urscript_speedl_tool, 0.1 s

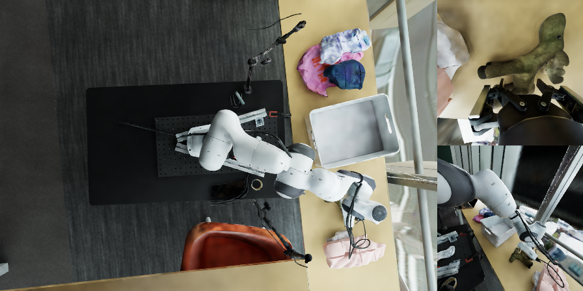R 683 1986 -257, 0 100 0, -19 0 98, 88. Camera 2008, 1 100 2, 100 -1 0

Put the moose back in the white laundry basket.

speedl(in_tool([0.003, -0.002, -0.143, 0.00, 0.00, 0.00]), a=5)
rq_move(0)
